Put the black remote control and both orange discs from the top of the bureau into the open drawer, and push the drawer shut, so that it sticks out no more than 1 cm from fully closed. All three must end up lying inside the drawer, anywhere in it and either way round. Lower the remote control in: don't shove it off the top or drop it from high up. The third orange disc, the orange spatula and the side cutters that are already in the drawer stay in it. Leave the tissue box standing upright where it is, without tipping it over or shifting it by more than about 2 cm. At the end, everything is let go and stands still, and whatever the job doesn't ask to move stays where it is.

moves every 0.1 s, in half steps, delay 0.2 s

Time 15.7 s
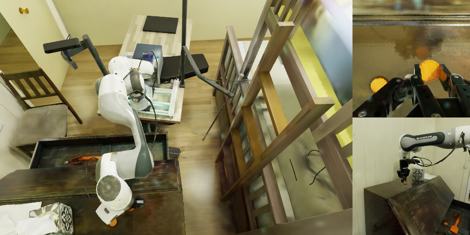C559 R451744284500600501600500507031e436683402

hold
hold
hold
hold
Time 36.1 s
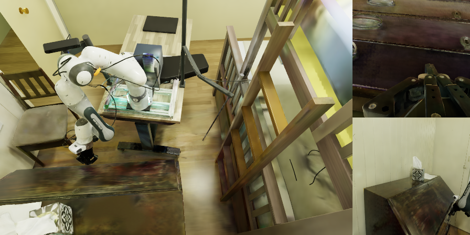C559 R357834357488589455598517508000e378685428

R503500474
R503500474
R504500480
R504498480
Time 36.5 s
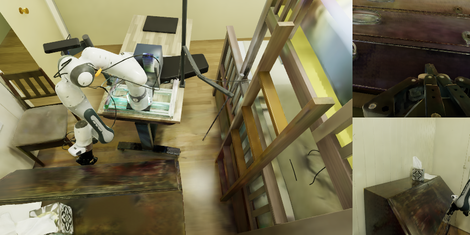C559 R357834354488589456598517508000e379686426

R504498480
R504496480
R504496480
R504496480
R504496480
R504496480
R501490508496500499518
R498484537496500499518
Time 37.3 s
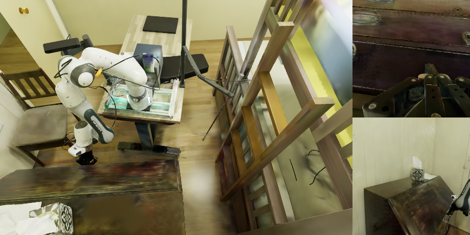C559 R357834354488589456598517507000e379685427

R495466579503502497540
R493454600509502495540
R499450574512502494540
R501460552509502495540
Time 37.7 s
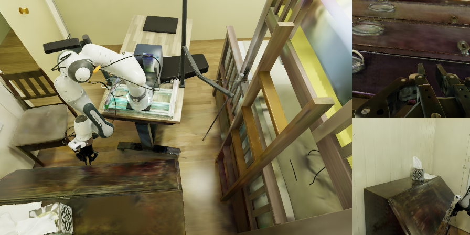C559 R356830365489590457599515507026e378681433

R502484520504502498540
R501496506500500500538
R501502496498500499528
R500502497498500499519
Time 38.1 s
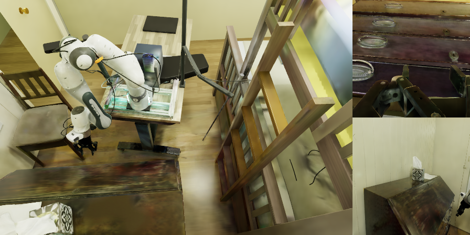C559 R356823375490592462599513506065e382671441

R498502499500500500509
hold
hold
hold
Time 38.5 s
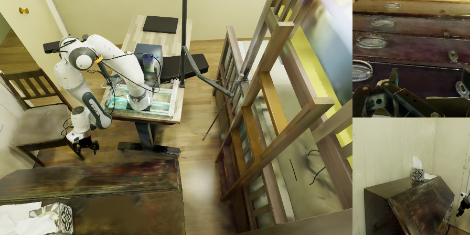C559 R356824374491592462599512506088e382672441

hold
hold
hold
hold
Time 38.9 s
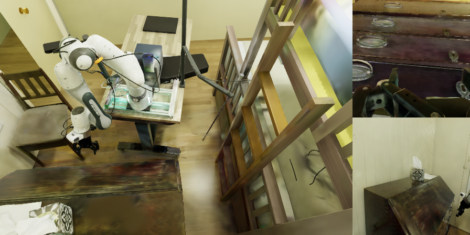C559 R356824374491592462599513506088e382672441

hold
hold
hold
hold
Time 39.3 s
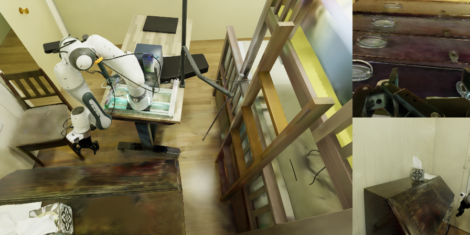C559 R356824374491592462599513506088e382672441

hold
hold
hold
hold
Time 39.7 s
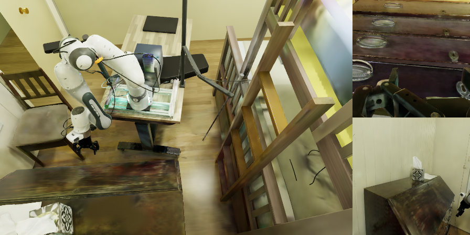C559 R356824374491592462599513506088e382672441

hold
hold
hold
hold
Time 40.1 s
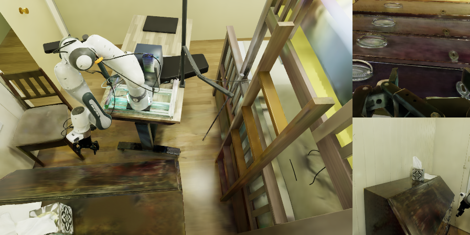C559 R356824374491592462599513506088e382672441

done
